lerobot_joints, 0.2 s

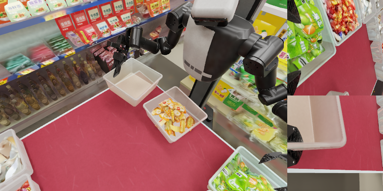R joints 5 -16 -30 -130 28 76 76, 396 -417 162, 66 25 -71, 19 -97 -16, 4. L joints 22 22 66 -110 -4 28 -94, 266 545 213, 70 -42 -58, -50 -86 1, 92. Camera 733 300 928, -40 -46 -79, -76 65 0
{"right_j1.pos": 5.3, "right_j2.pos": -15.8, "right_j3.pos": -29.9, "right_j4.pos": -129.8, "right_j5.pos": 27.8, "right_j6.pos": 75.6, "right_j7.pos": 76.0, "right_grip.pos": 5, "left_j1.pos": 21.7, "left_j2.pos": 21.6, "left_j3.pos": 66.1, "left_j4.pos": -110.0, "left_j5.pos": -4.1, "left_j6.pos": 27.6, "left_j7.pos": -94.4, "left_grip.pos": 100}

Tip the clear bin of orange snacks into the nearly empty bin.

{"right_j1.pos": 5.3, "right_j2.pos": -13.7, "right_j3.pos": -30.3, "right_j4.pos": -122.6, "right_j5.pos": 26.9, "right_j6.pos": 71.8, "right_j7.pos": 73.9, "right_grip.pos": 0, "left_j1.pos": 21.7, "left_j2.pos": 21.6, "left_j3.pos": 66.1, "left_j4.pos": -110.0, "left_j5.pos": -4.1, "left_j6.pos": 27.6, "left_j7.pos": -94.4, "left_grip.pos": 100}
